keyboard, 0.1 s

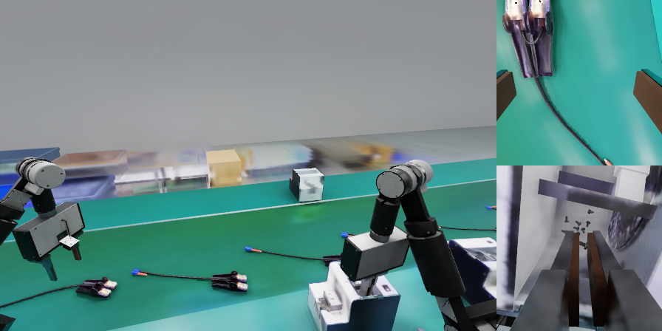R 273 485 435, -1 100 4, 95 0 32, 4. L -524 480 533, 0 100 0, -17 0 -99, 70. Base. Camera 626, -1 34 94, 100 2 0

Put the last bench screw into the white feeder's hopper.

R> f6 k1 x4 L> x1
